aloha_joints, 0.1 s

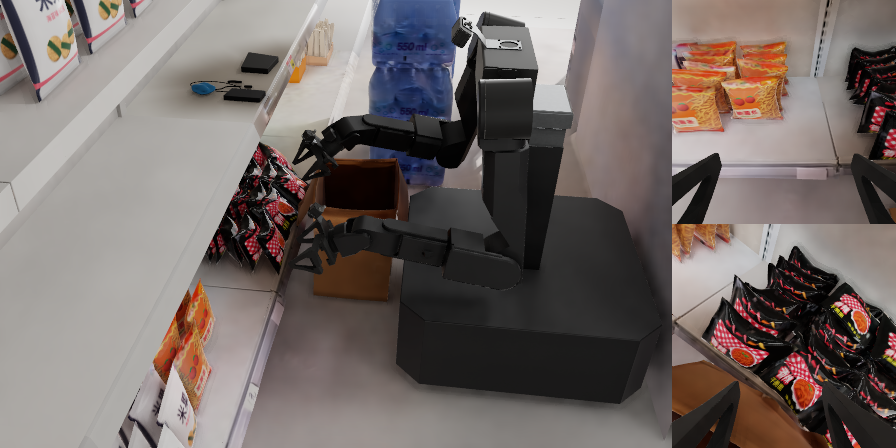R joints -14 14 15 -95 -3 22 51, 496 -135 371, 74 26 -62, 54 -78 31, 63. L joints -5 -4 2 104 4 -1 -33, 436 232 363, 91 1 -41, 0 -100 -1, 100. Camera 155 1563 1371, 12 -82 -56, -99 -14 0
[-0.087, -0.077, 0.027, 1.816, 0.067, -0.012, -0.578, 1.00, -0.242, 0.237, 0.257, -1.665, -0.053, 0.377, 0.882, 0.63]

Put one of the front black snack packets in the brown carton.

[-0.086, -0.079, 0.029, 1.821, 0.070, -0.013, -0.584, 0.99, -0.353, 0.249, 0.328, -1.579, -0.053, 0.480, 0.936, 0.65]
